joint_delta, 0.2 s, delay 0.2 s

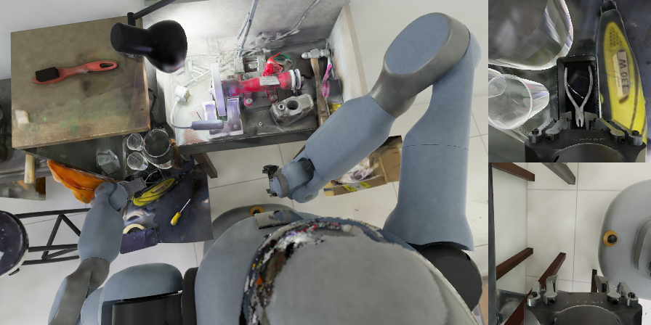R joints -143 -76 64 128 -94 30 -32, 228 -36 290, 15 19 -97, -98 -10 -17, 55. L joints 68 -47 -13 -66 29 5 36, 318 466 28, 27 -2 -96, -92 -31 -25, 21. Camera 117 52 1249, 19 -2 -98, -13 -99 0

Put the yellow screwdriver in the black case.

R500500500500500500500501 L523516487465487512509501
